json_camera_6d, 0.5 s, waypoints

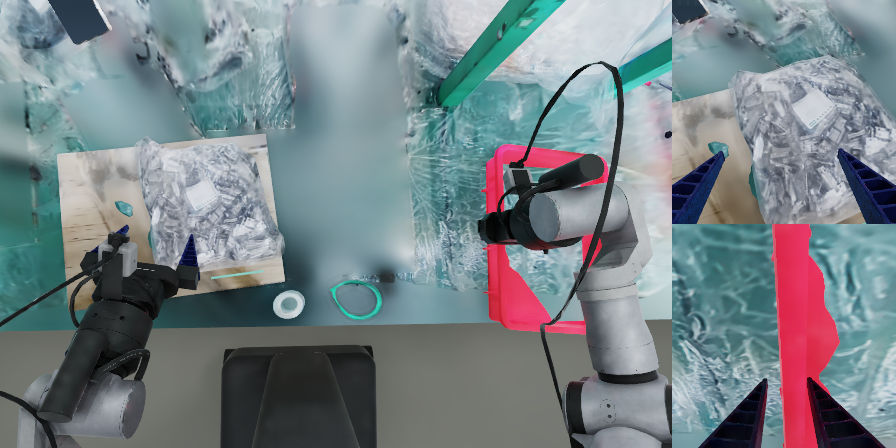R 308 25 854, -10 8 99, 99 2 10, 36. L -294 18 713, 5 -75 66, 98 15 10, 103. Camera 849, 10 -8 -99
{"right": {"position": [0.308, 0.025, 0.854], "rotation": [0.015, -0.996, 0.084, 0.995, 0.024, 0.098], "gripper": 0.036}, "left": {"position": [-0.294, 0.018, 0.713], "rotation": [0.176, -0.643, -0.746, 0.983, 0.153, 0.100], "gripper": 0.103}}

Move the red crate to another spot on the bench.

{"right": {"position": [0.308, 0.025, 0.855], "rotation": [0.013, -0.996, 0.085, 0.995, 0.021, 0.097], "gripper": 0.000}, "left": {"position": [-0.294, 0.018, 0.713], "rotation": [0.176, -0.643, -0.746, 0.983, 0.153, 0.100], "gripper": 0.103}}
